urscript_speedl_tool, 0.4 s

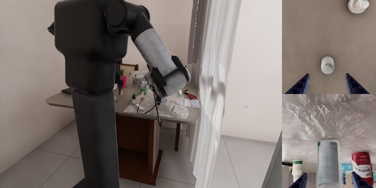R 157 385 1041, 26 70 67, -93 0 36, 60. L -179 396 1071, 0 100 4, 100 -1 7, 50. Camera 442, 0 35 94, 100 0 0

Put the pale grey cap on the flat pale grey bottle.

speedl(in_tool([-0.005, 0.000, 0.025, 0.00, -0.03, -0.01]), a=5) # right
rq_move(118) # right
speedl(in_tool([-0.002, 0.000, 0.019, 0.00, 0.00, -0.01]), a=5) # left
rq_move(157) # left
